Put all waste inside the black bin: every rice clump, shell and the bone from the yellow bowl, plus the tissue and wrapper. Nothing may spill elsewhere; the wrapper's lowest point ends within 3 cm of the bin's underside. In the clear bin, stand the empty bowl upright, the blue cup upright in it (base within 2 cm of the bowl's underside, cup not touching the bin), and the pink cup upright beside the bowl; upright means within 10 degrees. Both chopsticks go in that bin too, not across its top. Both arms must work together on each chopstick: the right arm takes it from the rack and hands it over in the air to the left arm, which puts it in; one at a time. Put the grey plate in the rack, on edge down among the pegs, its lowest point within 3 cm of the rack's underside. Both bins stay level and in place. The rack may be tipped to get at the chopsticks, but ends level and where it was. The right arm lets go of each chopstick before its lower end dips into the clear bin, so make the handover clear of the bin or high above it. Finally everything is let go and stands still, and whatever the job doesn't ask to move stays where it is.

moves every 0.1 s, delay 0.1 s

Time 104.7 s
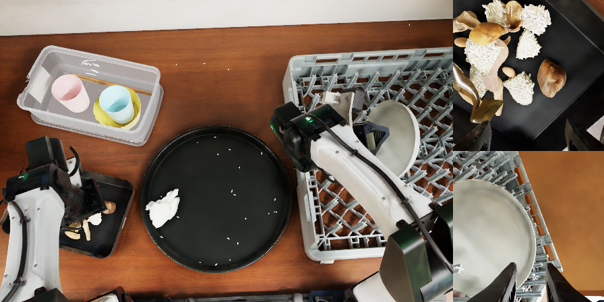C568 R575669326589528537542417463022 L420701296495600504593503537055

L540489503501545499500
L540488503501545499505
L540487504502544499500
L540484507503544499505
L539482509504544499500
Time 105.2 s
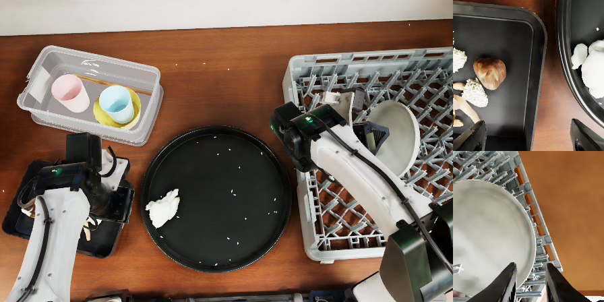C568 R575669326589528537542417463022 L434700297498600503599502485061

L539480511505544498505
L539480511504544498500
L538482510503541498505
L536485509502537498500
L528487506501529498500
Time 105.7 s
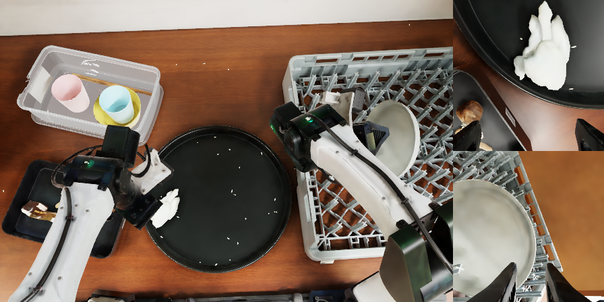C568 R575669326589528537542417463022 L450696300501600504573502432069

L522488505501522498500
L515490505502513498500
L511491505502508498500
L509491505501504498500
L508491505501503498500
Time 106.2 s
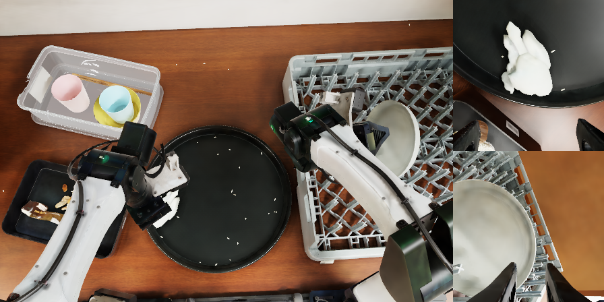C568 R575669326589528537542417463022 L455695301502600503557501418070

L508492505501502498500
L508492505502502498500
L506493504502502498500
L504496502
L502498501
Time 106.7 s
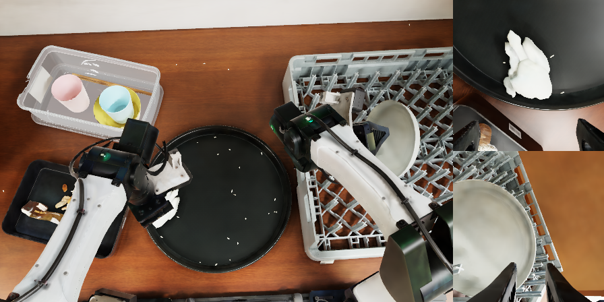C568 R575669326589528537542417463022 L456694302503600504555502417070

hold
hold
hold
L500527492495503501505
L500554483491505502505
L500572483491505502500
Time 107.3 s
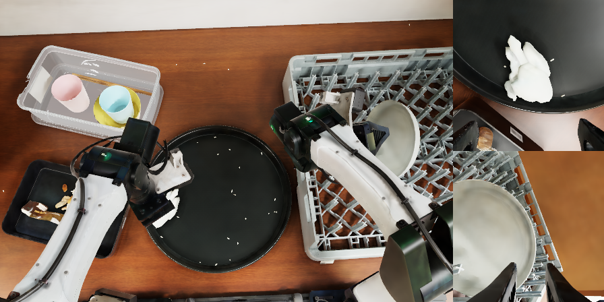C568 R575669326589528537542417463022 L457696303504600505554502416073

L500572486493504502500
L502550499499502500500
L502534503502501500500
L500520500
L498513492
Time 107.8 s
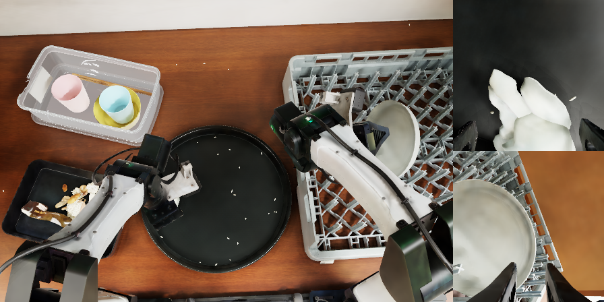C568 R575669326589528537542417463022 L460716305505600505550502413074

L496511488497500501500
L497510490497500501500
L497510490
L497509490
L497507492
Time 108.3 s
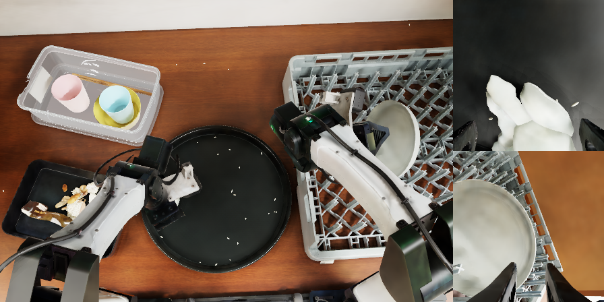C568 R575669326589528537542417463022 L460718304505600505550502413074

L498504496
L499502498
L499501499
hold
hold
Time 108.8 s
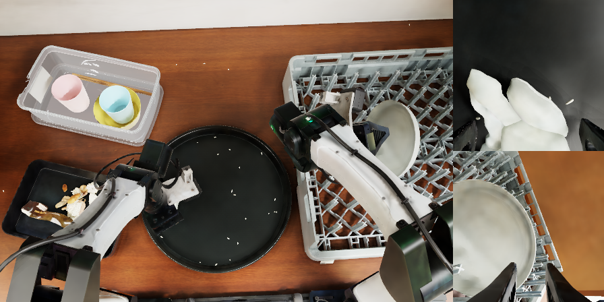C568 R575669326589528537542417463022 L459719303504600503550500413074

L499500500500500501460
L499500500500500500460
L499500500500500500460
L499500500500500501460
L500500500500500500460
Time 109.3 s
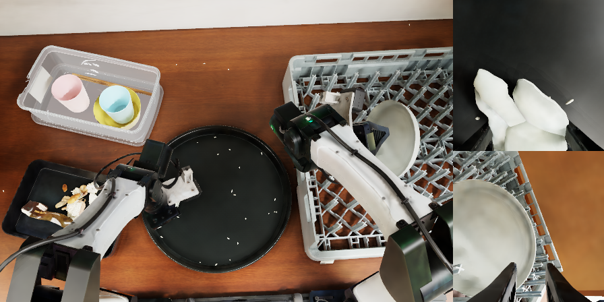C568 R575669326589528537542417463022 L459719303504600503550500413048

L499500500500500500460
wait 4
L501486505503499500490
L503472511505499499490
L497446518507495499490
L492424530512491498490
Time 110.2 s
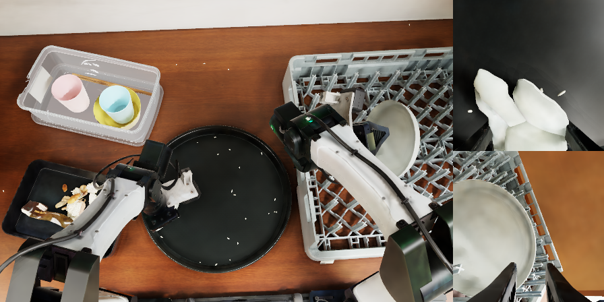C568 R575669326589528537542417463022 L459717301504600500549498413048

L467436526509479499490
L443460515503467500490
L429482509499460500490
L428487514501459500490
L428488520503458501490
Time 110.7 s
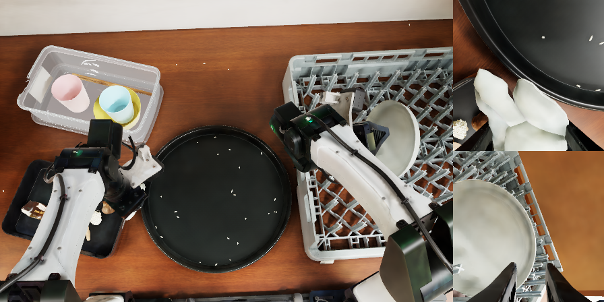C568 R575669326589528537542417463022 L439701305503600503576499435048

L428490520502458501490
L427491521502457501490
L425491521503457502490
L424491521503458502490
L424492520502459503490
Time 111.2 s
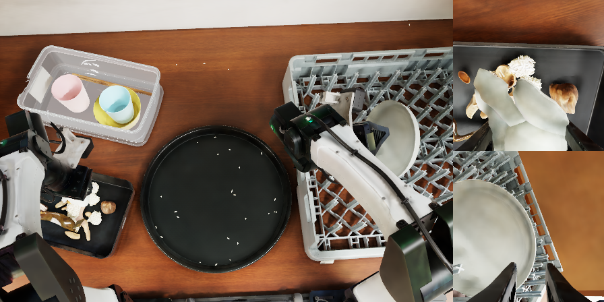C568 R575669326589528537542417463022 L409701310501600503599499486048

L445514511499468501490
L467537499496477499490
L484542498497486499490
L491539498498492500490
L492522502500495502490
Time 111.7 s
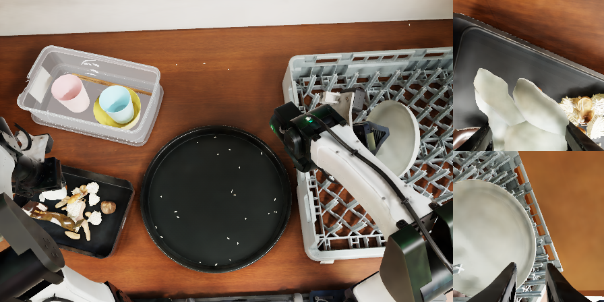C568 R575669326589528537542417463022 L393712313500600503598499517048

L491509503502496503490
L492502501501496503490
L494500499500496502490
L495500497499496501520
L495500498499497501520
